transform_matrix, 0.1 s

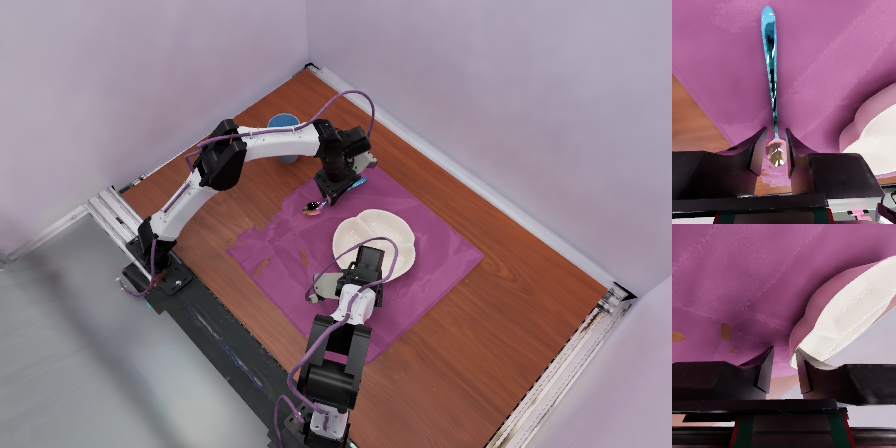R 332 -130 26, 33 31 -89, 62 63 46, 33. L 445 134 18, 17 -4 -98, -18 -98 1, 26. Camera -99 -430 1192, 36 36 -86, 71 -71 0
right matrix: -0.708 0.624 0.330 0.332 0.706 0.634 0.315 -0.130 -0.012 0.456 -0.890 0.026; gripper: 0.033
left matrix: 0.970 -0.177 0.169 0.445 -0.173 -0.984 -0.038 0.134 0.173 0.007 -0.985 0.018; gripper: 0.026

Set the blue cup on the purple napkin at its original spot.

right matrix: -0.714 0.607 0.350 0.339 0.700 0.634 0.329 -0.125 -0.022 0.480 -0.877 0.036
left matrix: 0.969 -0.176 0.172 0.446 -0.172 -0.984 -0.035 0.134 0.176 0.004 -0.984 0.020
